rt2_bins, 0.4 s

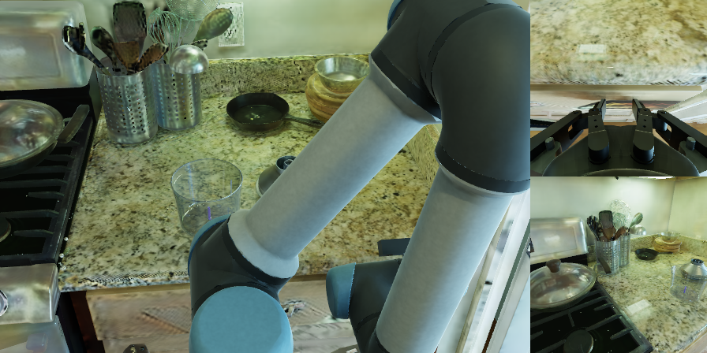R 311 -277 -66, 62 3 -78, 5 -100 0, 42. Camera -421 -6 763, 80 -4 -60, -5 -100 0

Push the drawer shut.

0 132 128 128 128 126 128 128
